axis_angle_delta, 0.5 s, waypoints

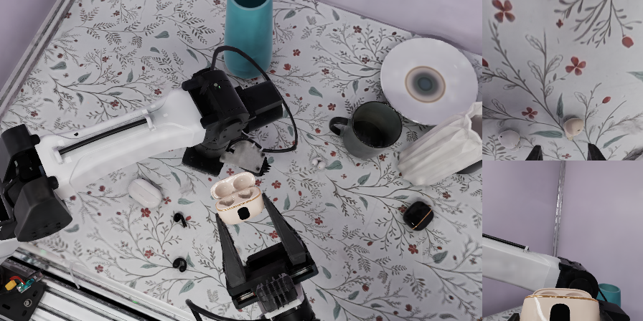R 248 5 297, 63 67 39, 70 -70 9, 54. L 361 123 46, -1 16 -99, -100 -4 0, 32. Camera 185 -14 757, 25 10 -96, 37 -93 0

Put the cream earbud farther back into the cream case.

right gripper: 4.9
left position: -0.5 0.2 0.8; rotation: 0.82 0.42 -0.38 1.1
